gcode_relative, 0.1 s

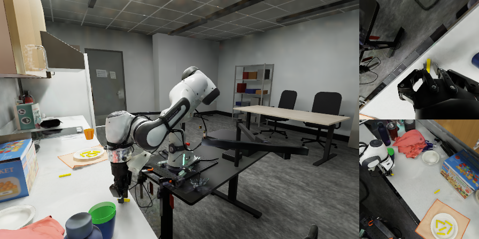R 518 225 151, 0 -1 -100, 82 57 -1, 31. Camera 811 850 612, -68 -70 -21, -71 70 0

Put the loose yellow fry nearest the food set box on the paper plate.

G91 G1 X-0.1 Y-0.2 Z-0.3 A0.0 B0.0 C0.0 S31.1
